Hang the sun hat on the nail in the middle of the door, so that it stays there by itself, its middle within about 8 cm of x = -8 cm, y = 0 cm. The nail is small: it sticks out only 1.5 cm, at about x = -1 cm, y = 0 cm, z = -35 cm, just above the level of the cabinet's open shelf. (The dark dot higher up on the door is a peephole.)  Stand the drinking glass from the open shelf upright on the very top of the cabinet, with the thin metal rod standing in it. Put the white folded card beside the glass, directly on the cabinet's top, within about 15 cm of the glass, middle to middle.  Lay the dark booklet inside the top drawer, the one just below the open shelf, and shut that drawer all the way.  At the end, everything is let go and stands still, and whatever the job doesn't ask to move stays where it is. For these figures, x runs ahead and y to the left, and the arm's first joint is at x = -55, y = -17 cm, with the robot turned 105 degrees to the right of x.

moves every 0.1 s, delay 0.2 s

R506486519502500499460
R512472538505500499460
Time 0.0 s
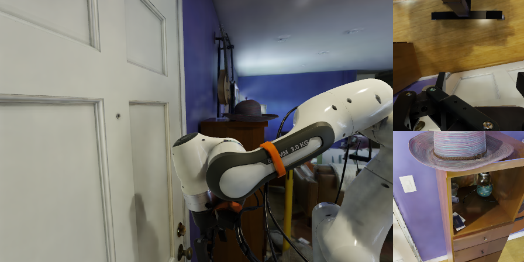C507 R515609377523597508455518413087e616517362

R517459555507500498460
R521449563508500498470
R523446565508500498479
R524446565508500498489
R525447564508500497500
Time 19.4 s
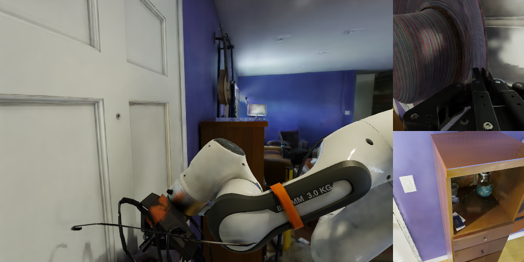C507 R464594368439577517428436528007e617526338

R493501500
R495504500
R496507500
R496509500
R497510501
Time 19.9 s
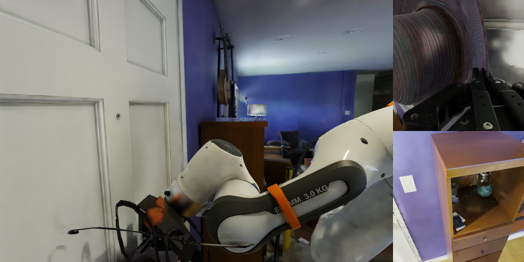C507 R463595368439577517428436527007e616525339

R498511502
R499508504
R499508505
R500509505
R500508506
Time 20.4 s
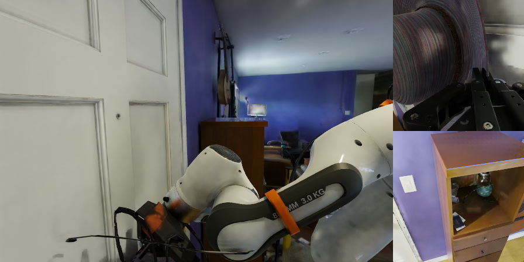C507 R463598367439577516427437527007e614524340

R500506506
R501504507
R501504507
R501504506
R501504507500502501523
R501504506500502501523
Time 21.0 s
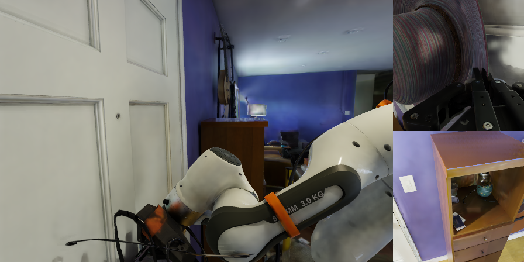C507 R462599367438577516428436526007e613523341

R501504506500502501522
R504506504500501499513
R505505502
R505503500
R505502499
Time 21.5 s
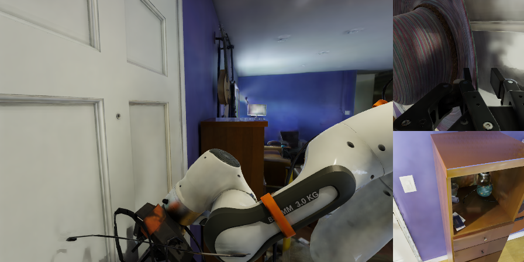C507 R461599369438576517429435528030e612523341

R504501498
R504500498
R503499498
R503499499
R503499499
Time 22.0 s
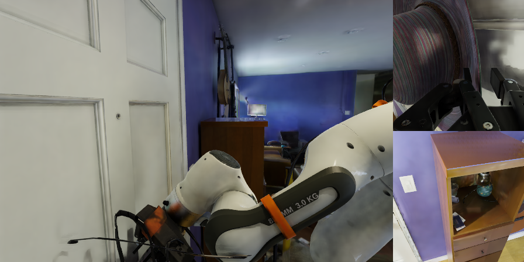C507 R462600369438576517429436528030e612523341

R503499499
R502500499
hold
hold
hold
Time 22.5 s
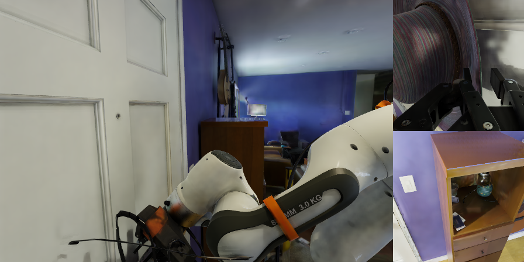C507 R462600368438576518429435527030e613524340

hold
hold
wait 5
R506490497
R513482496
R519474494
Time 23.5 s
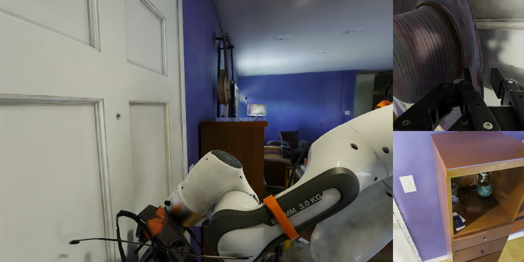C507 R463600368438577517429436528030e614524340

R523469493
R523476510501504498500
R521485528501509495500
R518493543501514493500
R516499551501517492500
